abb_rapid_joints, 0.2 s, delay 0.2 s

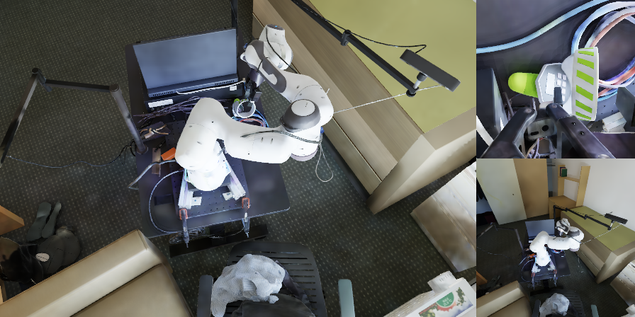R joints 62 80 80 -129 -65 89 -84, 228 309 72, -35 -29 -89, 5 -95 30, 58. Camera 0 -645 1473, 8 44 -90, 98 -19 0
MoveAbsJ [61.8,79.5,79.8,-128.7,-64.7,88.9,-84.2], vmax, fine, tool0;
g_MoveTo 58.2;

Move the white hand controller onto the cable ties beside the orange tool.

MoveAbsJ [61.5,79.1,78.9,-129.7,-66.3,91.1,-84.4], vmax, fine, tool0;
g_MoveTo 57.7;
